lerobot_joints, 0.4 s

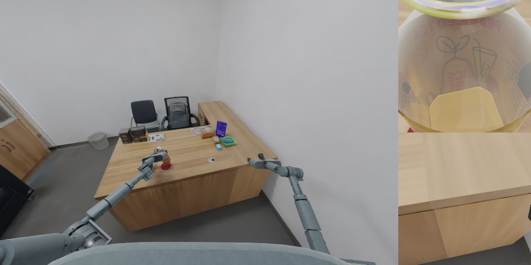R joints 115 -77 -88 -80 17 53 -7, 657 -402 208, 80 1 -60, 2 -100 2, 88. L joints -111 -86 120 -63 26 25 -63, 771 311 161, 87 -10 -48, 3 -97 25, 63. Base. Camera 21 1 908, 81 1 -58, 1 -100 0
{"right_j1.pos": 115.2, "right_j2.pos": -76.5, "right_j3.pos": -88.3, "right_j4.pos": -79.5, "right_j5.pos": 16.7, "right_j6.pos": 52.6, "right_j7.pos": -7.1, "right_grip.pos": 100, "left_j1.pos": -110.8, "left_j2.pos": -85.8, "left_j3.pos": 119.9, "left_j4.pos": -63.0, "left_j5.pos": 26.0, "left_j6.pos": 25.3, "left_j7.pos": -63.0, "left_grip.pos": 72, "forward.pos": 0.0, "left.pos": 0.0, "turn_left.pos": 0.0}

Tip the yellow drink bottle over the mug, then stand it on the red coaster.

{"right_j1.pos": 115.2, "right_j2.pos": -76.5, "right_j3.pos": -88.3, "right_j4.pos": -79.5, "right_j5.pos": 16.7, "right_j6.pos": 52.6, "right_j7.pos": -7.1, "right_grip.pos": 100, "left_j1.pos": -111.5, "left_j2.pos": -86.3, "left_j3.pos": 121.6, "left_j4.pos": -57.3, "left_j5.pos": 34.7, "left_j6.pos": 21.9, "left_j7.pos": -57.0, "left_grip.pos": 64, "forward.pos": 0.0, "left.pos": 0.0, "turn_left.pos": 0.0}
